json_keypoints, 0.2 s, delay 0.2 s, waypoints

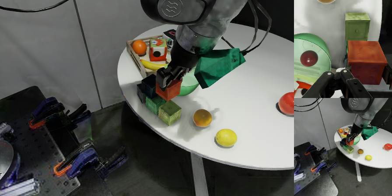R 485 -124 154, 1 31 -95, -100 5 0, 51. Camera 158 -384 511, 47 52 -71, 74 -67 1
{"arm": {"points": [483.6, -161.0, 268.0, 520.9, -125.6, 153.9, 449.8, -122.2, 153.9]}}

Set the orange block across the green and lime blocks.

{"arm": {"points": [492.7, -159.8, 227.8, 509.5, -116.7, 116.0, 477.4, -115.7, 116.1]}}
